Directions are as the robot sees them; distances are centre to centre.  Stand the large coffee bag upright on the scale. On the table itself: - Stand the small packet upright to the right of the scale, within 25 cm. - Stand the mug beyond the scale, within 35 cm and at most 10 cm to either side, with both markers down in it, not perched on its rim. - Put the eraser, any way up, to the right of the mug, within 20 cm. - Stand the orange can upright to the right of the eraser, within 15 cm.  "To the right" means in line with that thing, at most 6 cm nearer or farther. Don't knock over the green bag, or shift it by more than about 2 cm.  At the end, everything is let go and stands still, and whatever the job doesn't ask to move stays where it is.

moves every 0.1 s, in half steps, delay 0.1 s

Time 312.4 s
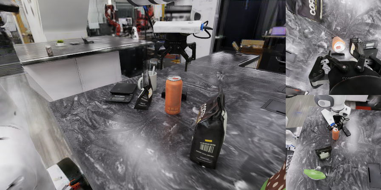C526 R527550395499600502404498529088e438474314

R501504482
R499500486
R497498490
R496496494
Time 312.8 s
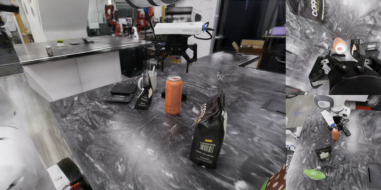C526 R528551393500600501404499528088e437474313

R498496496
hold
hold
hold
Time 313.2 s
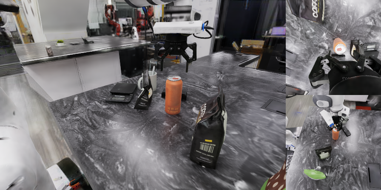C526 R527551392500600501404500527088e436474312

hold
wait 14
R502524504
R502550506
R500572504
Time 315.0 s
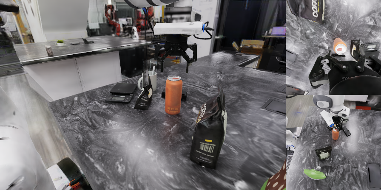C526 R528552392500600501404500527088e437474313

R496586500
R494564496
R492548497
R490534497
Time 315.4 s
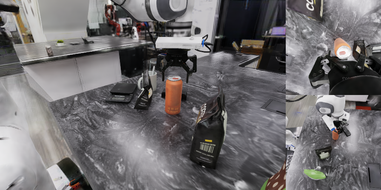C526 R529562393500600501404499527088e439475315

R490522497500500498460
R490514495500500498460
R490508497500500500460
R490506497500500500460
